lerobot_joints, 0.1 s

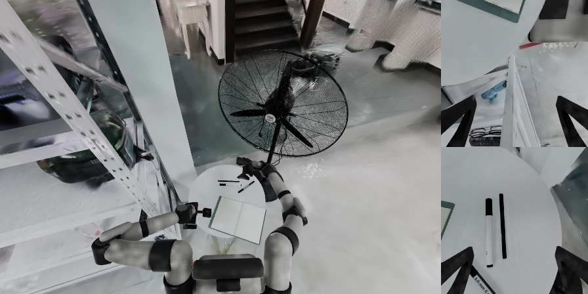R joints -39 28 -31 -70 3 10 -65, 595 -103 126, 18 67 -72, 98 -16 9, 89. L joints -53 73 -76 -142 -7 57 -57, 295 178 131, -1 0 -100, -100 2 1, 89. Camera -73 2 1182, 64 1 -77, -3 -100 -3
{"right_j1.pos": -39.2, "right_j2.pos": 27.6, "right_j3.pos": -30.8, "right_j4.pos": -70.3, "right_j5.pos": 2.9, "right_j6.pos": 9.7, "right_j7.pos": -64.5, "right_grip.pos": 99, "left_j1.pos": -53.5, "left_j2.pos": 73.5, "left_j3.pos": -75.7, "left_j4.pos": -142.0, "left_j5.pos": -7.4, "left_j6.pos": 57.3, "left_j7.pos": -56.9, "left_grip.pos": 99}

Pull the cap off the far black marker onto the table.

{"right_j1.pos": -44.0, "right_j2.pos": 24.4, "right_j3.pos": -37.9, "right_j4.pos": -67.4, "right_j5.pos": 1.0, "right_j6.pos": 14.5, "right_j7.pos": -63.4, "right_grip.pos": 99, "left_j1.pos": -53.5, "left_j2.pos": 73.5, "left_j3.pos": -75.7, "left_j4.pos": -142.0, "left_j5.pos": -7.4, "left_j6.pos": 57.3, "left_j7.pos": -56.9, "left_grip.pos": 99}
